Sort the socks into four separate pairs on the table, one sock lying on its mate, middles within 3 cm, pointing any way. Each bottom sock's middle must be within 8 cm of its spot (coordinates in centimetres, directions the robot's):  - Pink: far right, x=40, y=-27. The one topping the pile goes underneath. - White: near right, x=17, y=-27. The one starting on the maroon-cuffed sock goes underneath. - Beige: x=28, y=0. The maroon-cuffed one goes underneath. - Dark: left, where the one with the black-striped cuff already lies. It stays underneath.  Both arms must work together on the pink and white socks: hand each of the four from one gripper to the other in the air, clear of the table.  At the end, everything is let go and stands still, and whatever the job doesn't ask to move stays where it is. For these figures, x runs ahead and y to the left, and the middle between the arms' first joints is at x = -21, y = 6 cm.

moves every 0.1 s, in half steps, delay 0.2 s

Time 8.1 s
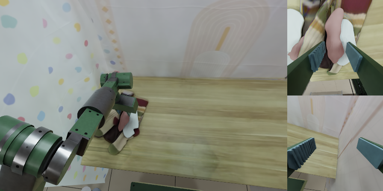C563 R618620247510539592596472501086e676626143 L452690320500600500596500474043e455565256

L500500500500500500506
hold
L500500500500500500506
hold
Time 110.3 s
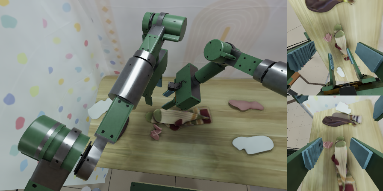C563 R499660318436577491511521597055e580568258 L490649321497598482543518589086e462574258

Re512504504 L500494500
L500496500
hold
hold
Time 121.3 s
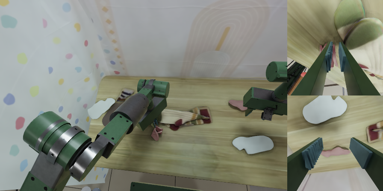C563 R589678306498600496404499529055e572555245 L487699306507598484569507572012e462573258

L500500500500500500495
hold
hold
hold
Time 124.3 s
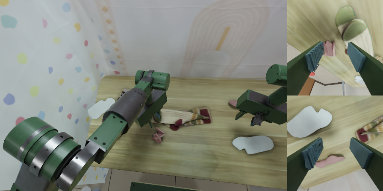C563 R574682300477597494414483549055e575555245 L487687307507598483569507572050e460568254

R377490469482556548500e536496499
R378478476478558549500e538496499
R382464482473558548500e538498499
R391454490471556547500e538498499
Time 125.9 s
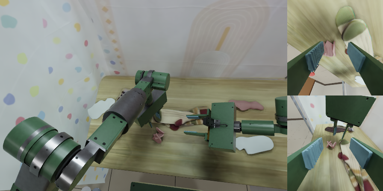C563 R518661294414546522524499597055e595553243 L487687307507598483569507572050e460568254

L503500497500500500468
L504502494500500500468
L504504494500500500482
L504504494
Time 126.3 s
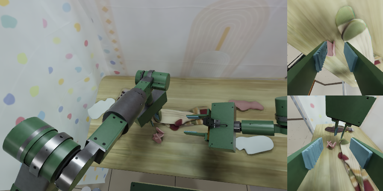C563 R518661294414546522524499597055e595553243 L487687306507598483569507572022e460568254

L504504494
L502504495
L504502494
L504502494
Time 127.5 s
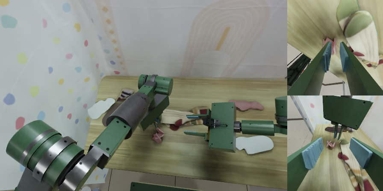C563 R518661294414546522524499597055e595553243 L489689303507598483569507572018e462568252

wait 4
L502508499
L501516497
L500518496
L502516495
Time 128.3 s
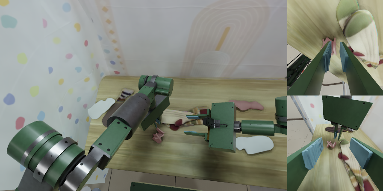C563 R518661294414546522524499597055e595553243 L489690303507598484569507572018e462568252

L501514497
L501514497
L501514497
L501512497
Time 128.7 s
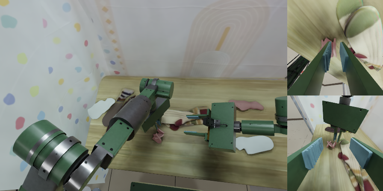C563 R518661294414546522524499597055e595553243 L490693303507598484569507572018e463570253

L499510498
L499508498
L502508499
L502508499
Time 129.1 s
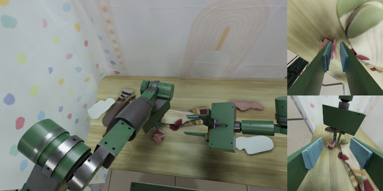C563 R518661294414546522524499597055e595553243 L490695302507598484569507572018e463571253

L499508498
L499506498
L501506497
L502506499
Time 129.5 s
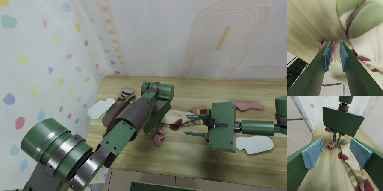C563 R518661294414546522524499597055e595553243 L490696302507598483569507572018e464571254

L500506500
L499508498
L501508497
L501506497
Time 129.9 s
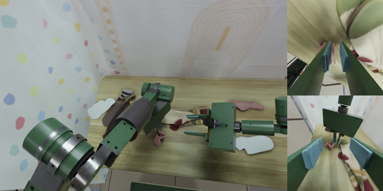C563 R518661294414546522524499597055e595553243 L491698302508598484569507572018e464572254

L500506500
L500504500
hold
hold
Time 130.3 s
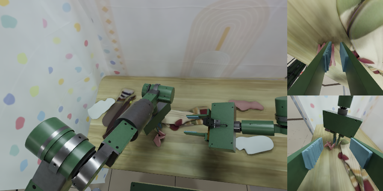C563 R518661294414546522524499597055e595553243 L491699301507598483569507572018e464572254

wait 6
L499500498500500500507
L498500494500500500507
L500500494
L500498494
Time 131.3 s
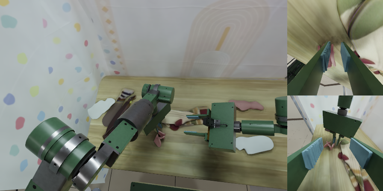C563 R518661294414546522524499597055e595553243 L490699301507598483569507572025e464572254

hold
hold
hold
hold
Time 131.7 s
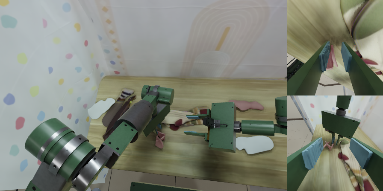C563 R518661294414546522524499597055e595553243 L490699300507598483569507572025e465572254

hold
hold
hold
hold
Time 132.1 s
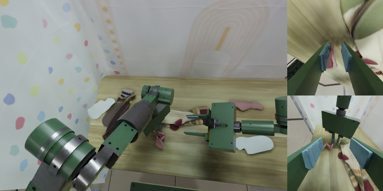C563 R518661294414546522524499597055e595553243 L490699300507598483569507572025e465572254

hold
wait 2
L501488502
L501478502
L501472504
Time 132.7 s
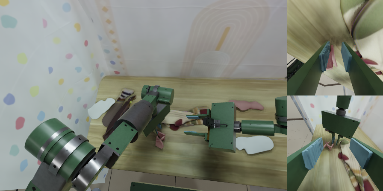C563 R518661294414546522524499597055e595553243 L490699300507598483569507572025e464571253

L503470503
L503470503
L501484502
L511496500500500496482
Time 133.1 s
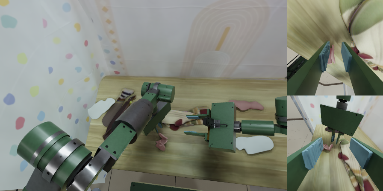C563 R518661294414546522524499597055e595553243 L491693300507598483569508572025e464570252

L523502500502498493482
L530502499501498491494
L529502498501498491500
L527502498502498493500
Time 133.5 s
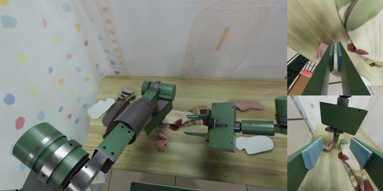C563 R518661294414546522524499597055e595553243 L494692300511598484569504572005e463569251

L525502499502500493500
L513514500e490502514
L503524501e493506520
L500528500
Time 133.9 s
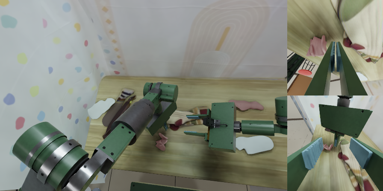C563 R518661294414546522524499597055e595553243 L500693300516598485569500573003e463569252

L499524498
L490514491
L483504483
L480500480
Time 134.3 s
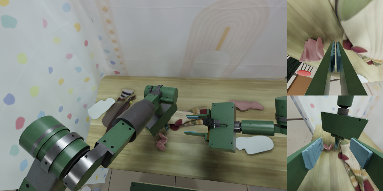C563 R518661294414546522524499597055e595553243 L499698300516598485569500573003e462570254

L481498479
L481498479
L480498482
L487500488
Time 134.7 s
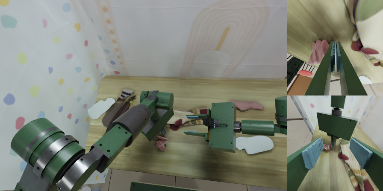C563 R518661294414546522524499597055e595553243 L495698295516598485569500573003e461568252

L489500487
L485500482
L480498480e482482498
L480498480e480482499
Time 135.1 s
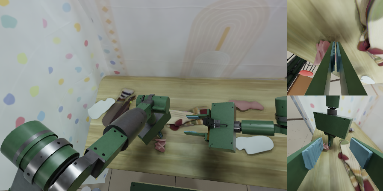C563 R518661294414546522524499597055e595553243 L492698291516598485569500573003e460565251

L480500480
L482500481
L486498486
L491488493500498500540
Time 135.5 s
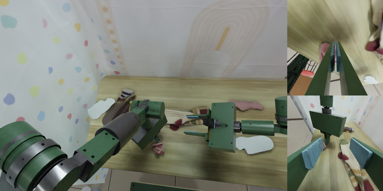C563 R518661294414546522524499597055e595553243 L487698287516598485569500573003e457562250

L490478497500498500540
L490474497500500500540
L488472496500500500537
L489472498500500500521
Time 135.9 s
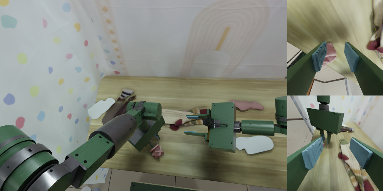C563 R518661294414546522524499597055e595553243 L486695286516598485568500573053e455559247

L490472497500500500505
L490474497
L490478497
L495488498
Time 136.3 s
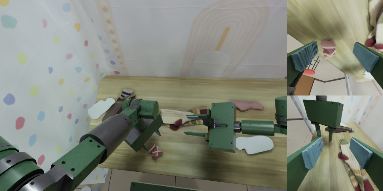C563 R518661294414546522524499597055e595553243 L483689285516598485568500573075e453556245

hold
hold
hold
L502502493504492499511
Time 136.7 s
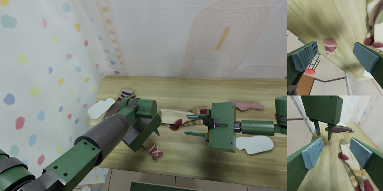C563 R518661294414546522524499597055e595553243 L483688285516598485568500573075e452554243

L504502488507486497511
L506500487507486497500
L507500489505488496500
L505500490505488496500e488488490
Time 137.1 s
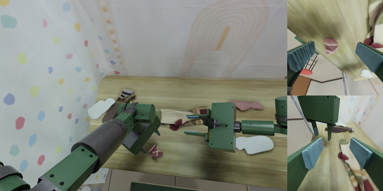C563 R518661294414546522524499597055e595553243 L483688283519598490563496578086e452553240

L503500490506488498500
L503500492506490498500
L503500492506492498500
L503500492504492499500e487490499
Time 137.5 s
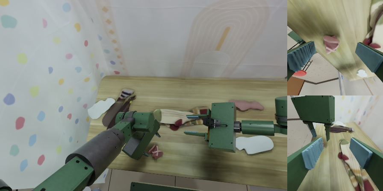C563 R518661294414546522524499597055e595553243 L484688281522598495556492583086e451551237

L504500494503492497500e482490503
L502500495
L502502495502496499500
L502500495504494499500
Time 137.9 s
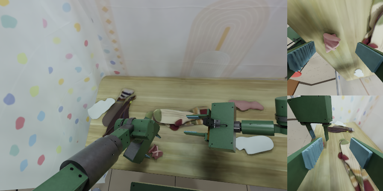C563 R518661294414546522524499597055e595553243 L485688279523597498552489585086e450549235

L502500495504494499500
L502500495504494499500e489494500
L502500495504494499500e486492503
L502500495504494499500
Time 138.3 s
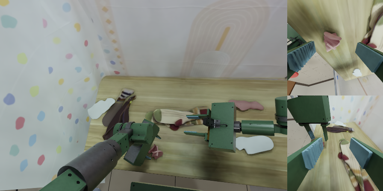C563 R518661294414546522524499597055e595553243 L486688278524597502548487587086e449549234

L502500495502494499500
L502500495501494497500
L502502495503494497500
L500500496
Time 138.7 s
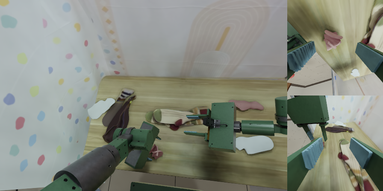C563 R518661294414546522524499597055e595553243 L486688277525597504544484588086e448548233

hold
hold
hold
hold
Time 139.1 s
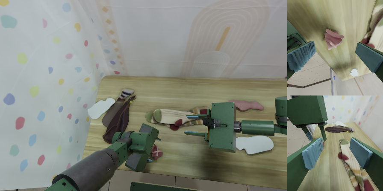C563 R518661294414546522524499597055e595553243 L486689276526596506543483589086e448548233

L500512500
L500524500
L500530500
L500530500
L499520498
L503516501
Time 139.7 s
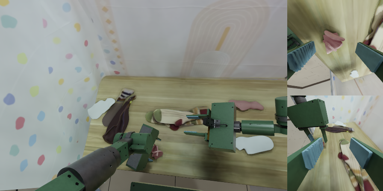C563 R518661294414546522524499597055e595553243 L486693277526596507542482589086e449549237

L504516505
L506510511
L509502518
L510492522
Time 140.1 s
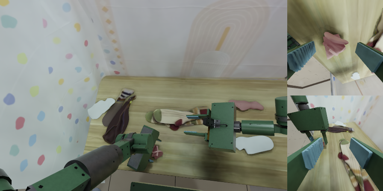C563 R518661294414546522524499597055e595553243 L487696277526596506542483589086e450551240

L510486520
L508488516
L508488516
L510486520e498498501
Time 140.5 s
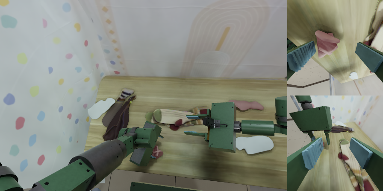C563 R518661294414546522524499597055e595553243 L489695281526596505542483589086e451552240

L508490516
L508492514
L508492516
L508494516
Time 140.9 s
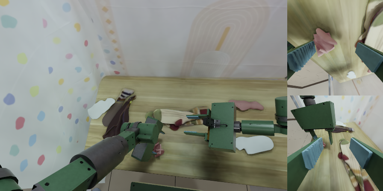C563 R518661294414546522524499597055e595553243 L491692285526596506542483589086e451552240

L508498514
L508500514
L508500514
L504500509
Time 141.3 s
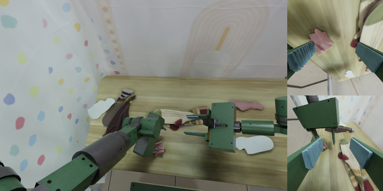C563 R518661294414546522524499597055e595553243 L493691288527596506542483589086e452553240

L501488502
L500476500
L501470502
L500470500
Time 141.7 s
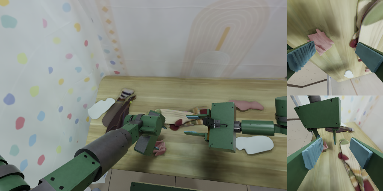C563 R518661294414546522524499597055e595553243 L493689289526596505542484589086e452552240

L500474500
L500486500
hold
hold
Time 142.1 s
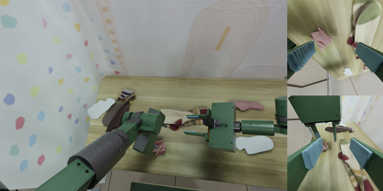C563 R518661294414546522524499597055e595553243 L493685289526596506542483589086e451551237

hold
L500512496
L500522489499504496500
L501524487498506494500
L500524483496506495500
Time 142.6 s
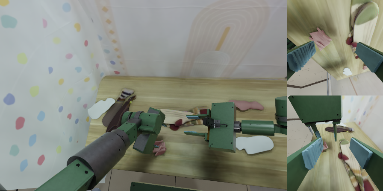C563 R518661294414546522524499597055e595553243 L493686289527596506543482588086e450551238

L501524485497506497500
L501526485497506497500
L501526485499506496500
L501526485498504494500
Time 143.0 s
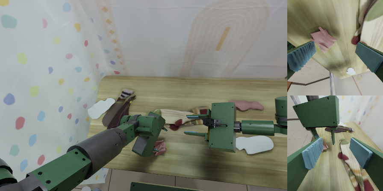C563 R518661294414546522524499597055e595553243 L493691286530595503547483587086e448552244

L501516491
L508506505e510508503
L517500517e520510497
L519500521
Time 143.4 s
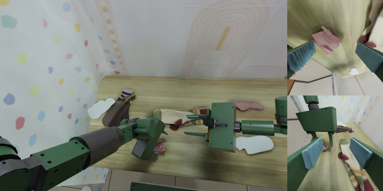C563 R518661294414546522524499597055e595553243 L494695284533595500548483586086e446554249

L518500519
L518500519
L518500519
L511502511
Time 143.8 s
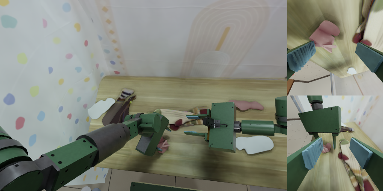C563 R518661294414546522524499597055e595553243 L498694288533594501548483586086e449556249

L508502510
L511500513
L511500513
L507488506
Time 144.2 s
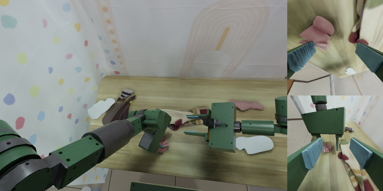C563 R518661294414546522524499597055e595553243 L501694291533594501548483586086e451557249

L502478499
L500472500
L500470500
L500470500
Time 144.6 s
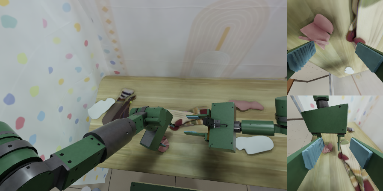C563 R518661294414546522524499597055e595553243 L501691292532595500548483586086e451556248

L500474500
L501486502
L500496500
hold
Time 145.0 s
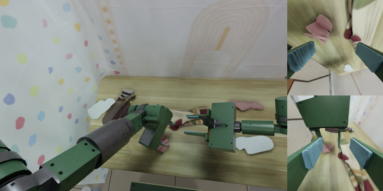C563 R518661294414546522524499597055e595553243 L501686292532595501548483586086e450554245

hold
L491506504495512498476
L483512506490524495476
L487510505490516495490
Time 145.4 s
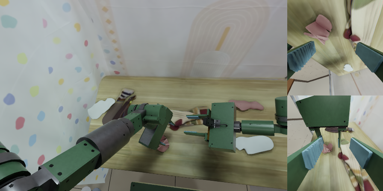C563 R518661294414546522524499597055e595553243 L501686292533594498551483584072e449554247

L489510504492514495500
L485512506492520495500e488520537
L484512504490518495500e499520530
L488510502490514497500
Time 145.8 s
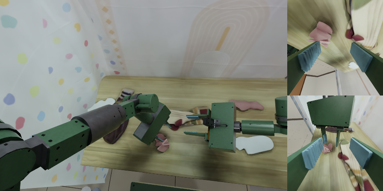C563 R518661294414546522524499597055e595553243 L497688294535593487563487577063e443557257

L488510502492516497500
L487510505494516496500
L489508504494512496500e503518518
L493506503492510497500e511518513
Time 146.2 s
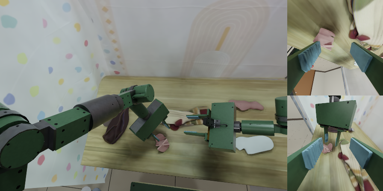C563 R518661294414546522524499597055e595553243 L495690294536591478571489570063e442561263

L493506503493510498500
L492508501495510498500
L492506501497510497500
L494504502497508499500e509512507
